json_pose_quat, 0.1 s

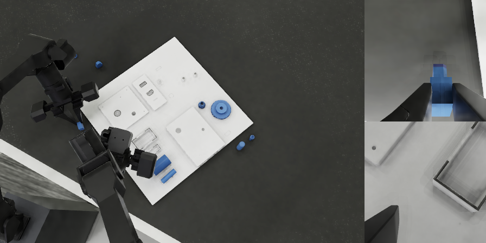R 295 26 65, 51 7 -86, 9 -100 -2, 49. L 326 201 44, -40 -40 -83, 67 -74 4, 9. Camera 185 -180 897, 27 11 -96, 34 -94 -1
{"right": {"position": [0.295, 0.026, 0.065], "rotation": [0.023, -0.963, -0.042, -0.265], "gripper": 0.049}, "left": {"position": [0.326, 0.201, 0.044], "rotation": [0.123, 0.892, 0.341, -0.269], "gripper": 0.009}}

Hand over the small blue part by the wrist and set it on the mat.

{"right": {"position": [0.282, 0.001, 0.064], "rotation": [0.002, -0.970, 0.064, -0.233]}, "left": {"rotation": [0.122, 0.893, 0.340, -0.269], "gripper": 0.004}}
